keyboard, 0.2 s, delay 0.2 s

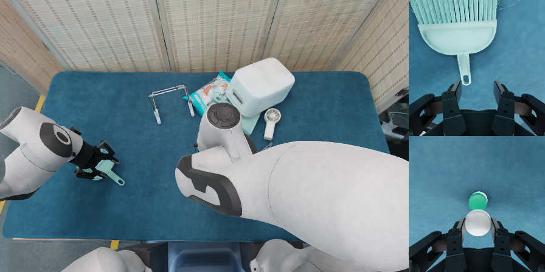R -6 756 215, -12 99 -1, 21 2 -98, 37. L -346 787 198, 37 92 -14, 61 -12 78, 47. Camera 864, -2 93 37, 100 2 0

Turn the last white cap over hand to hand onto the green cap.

R> a1 f2 l1 x37 L> a4 f1 s1 k1 q1 j1
